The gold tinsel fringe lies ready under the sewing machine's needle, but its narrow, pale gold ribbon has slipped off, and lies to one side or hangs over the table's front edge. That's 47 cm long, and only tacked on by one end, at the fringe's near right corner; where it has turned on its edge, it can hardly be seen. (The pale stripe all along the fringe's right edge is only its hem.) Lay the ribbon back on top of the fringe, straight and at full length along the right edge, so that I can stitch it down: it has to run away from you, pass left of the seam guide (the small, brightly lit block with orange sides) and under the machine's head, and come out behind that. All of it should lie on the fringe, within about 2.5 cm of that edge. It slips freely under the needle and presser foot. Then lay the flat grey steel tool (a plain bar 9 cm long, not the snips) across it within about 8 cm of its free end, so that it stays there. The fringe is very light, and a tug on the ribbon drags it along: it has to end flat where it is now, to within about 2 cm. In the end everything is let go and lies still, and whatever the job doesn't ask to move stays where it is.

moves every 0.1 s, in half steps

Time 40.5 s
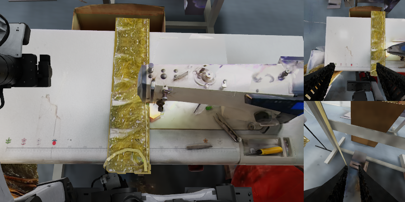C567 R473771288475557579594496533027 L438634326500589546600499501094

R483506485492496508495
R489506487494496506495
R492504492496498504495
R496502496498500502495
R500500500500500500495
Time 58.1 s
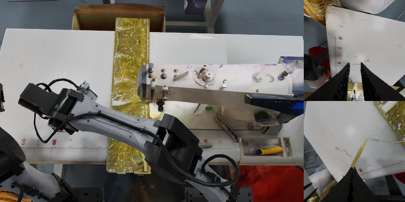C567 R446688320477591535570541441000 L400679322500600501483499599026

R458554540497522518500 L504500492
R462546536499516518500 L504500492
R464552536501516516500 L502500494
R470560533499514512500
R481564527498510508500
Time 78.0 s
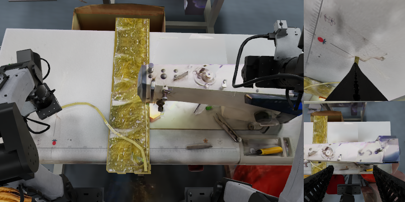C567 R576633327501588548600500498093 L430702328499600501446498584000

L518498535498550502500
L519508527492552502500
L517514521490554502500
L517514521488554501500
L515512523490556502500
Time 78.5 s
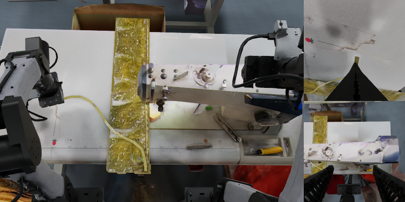C567 R576633327501588548600500498093 L433699336498600504470496595000

L517512525490556502500
L517514523490556502500
L519514523490556502500
L521516523492556502500
L523516523492556502500
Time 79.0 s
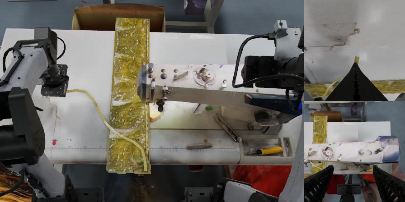C567 R576633327501588548600500498093 L437697343497600505502495600000

L523516523494556502500
L525518525494556500500
L525518525494556500500
L527520527496556500500
L531520527496556500500
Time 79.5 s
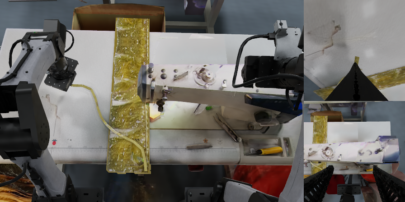C567 R576633327501588548600500498093 L442696349497600507533494594000

L535522526496556498500
L537522528498556496500
L539524528498556494500
L543524528500556494500
L547524530500558492500
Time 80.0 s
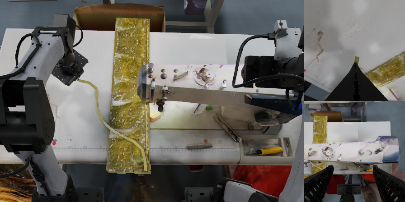C567 R576633327501588548600500498093 L448695355499600510563493577000

L551524530502558490500
L552524534504558490500
L554524535505556488500
L556524539507556488500
L558524541507556486500
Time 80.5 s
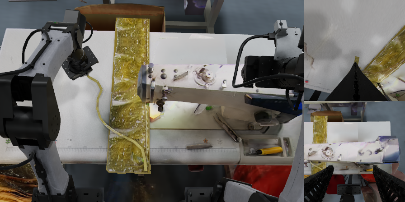C567 R576633327501588548600500498093 L455695359504599511582491556000

L558524541509556486500
L560524541509556486500
L566526543511556484500
L570526545513556483500
L578528550515554479500
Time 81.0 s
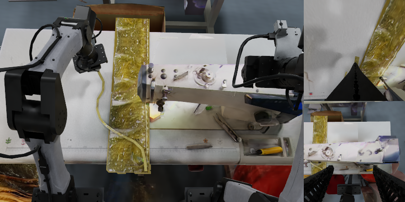C567 R576633327501588548600500498093 L466695364513598512596484525000

L584528554519554477500
L593528562523548471500
L599528565528542467500
L583526558523530471500
L585526562523524471500
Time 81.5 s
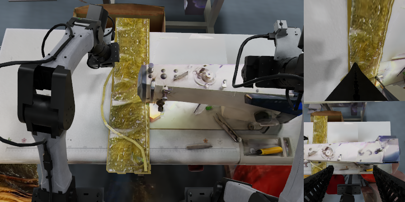C567 R576633327501588548600500498093 L479697371527595517596473501000

L589528566523520469500
L589526568523518469500
L591528568521516473500
L585526568517512477500
L577524566515510479500
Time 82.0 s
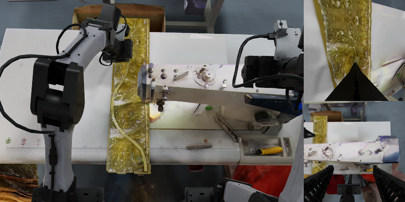C567 R576633327501588548600500498093 L492700379537590522593464491000

L558522551511506482500
L548524542509504484500
L542524540507504486500
L544524540507504486500
L542526536505504488500
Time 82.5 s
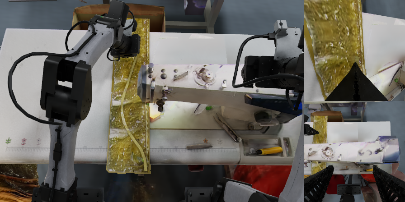C567 R576633327501588548600500498093 L498701385540588525592462489000

L537528528503504488500
L533528526500504490500
L531532521500504490500
L531534519498504492500
L528536511496504492500
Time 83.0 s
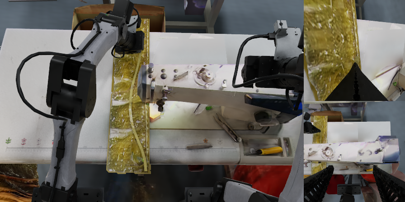C567 R576633327501588548600500498093 L501700389541587527591461488000

L524534509496504492500
L516534503496502492500
L514532503496502492500
L514532503496502492500
L514532503496504494500
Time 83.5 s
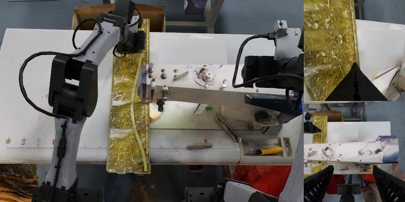C567 R576633327501588548600500498093 L503702389541587526591460488000

L512530505498504494500
L512520507500504494500
L510500510504502494500
L507490512506502496500
L504488510506500498500
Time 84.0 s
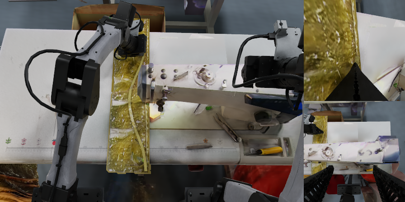C567 R576633327501588548600500498093 L504706389544587523590458488000

L502492508
L500494504
L498494502
L498496500
hold
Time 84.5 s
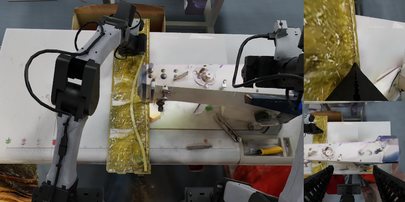C567 R576633327501588548600500498093 L505705389544586524590458488000

L498496500
L498496500
hold
L498496500
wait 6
L500498502
L500500504
L500502506
L500502508
L500506510
